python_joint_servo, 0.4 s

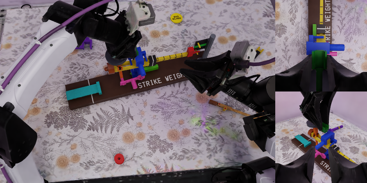R joints 13 52 22 43 -42 10, 266 -124 265, 56 81 17, 83 -56 0, 26. L joints -31 109 107 -52 33 37, 364 8 214, 15 -72 -68, -98 -20 0, 24. Camera -47 19 813, 42 -2 -91, -7 -100 -1
right.servo_j([0.218, 0.907, 0.390, 0.748, -0.741, 0.169])
right.gripper.move(0.026)
left.servo_j([-0.540, 1.904, 1.864, -0.916, 0.571, 0.653])
left.gripper.move(0.024)

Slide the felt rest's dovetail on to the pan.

left.servo_j([-0.533, 1.873, 1.837, -0.910, 0.579, 0.654])
left.gripper.move(0.000)
